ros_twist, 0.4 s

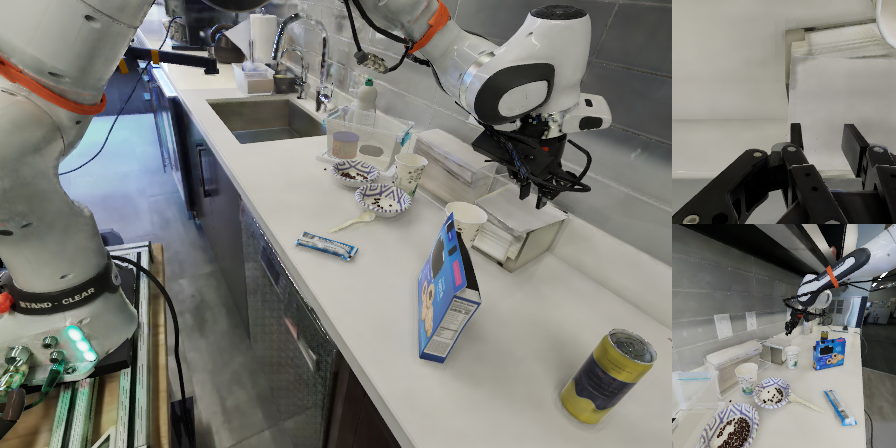R 809 -91 178, 40 3 -92, -9 100 0, 36. Camera 182 -506 497, 36 75 -56, 92 -38 9

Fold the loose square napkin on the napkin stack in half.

twist: {linear: {x: 0.018, y: -0.013, z: -0.011}, angular: {x: 0.00, y: 0.00, z: 0.00}}
gripper: {position: 0.036}
